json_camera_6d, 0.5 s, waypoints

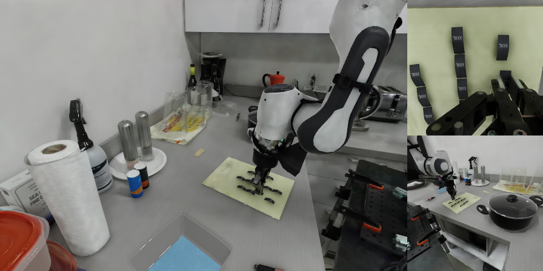R 182 180 649, -1 88 48, -58 39 -72, 12. Camera 495, 1 -88 -47
{"arm": {"position": [0.182, 0.180, 0.649], "rotation": [0.818, 0.283, -0.501, -0.576, 0.389, -0.719], "gripper": 0.012}}

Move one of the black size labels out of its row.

{"arm": {"position": [0.168, 0.180, 0.617], "rotation": [0.816, 0.282, -0.504, -0.578, 0.381, -0.722], "gripper": 0.000}}
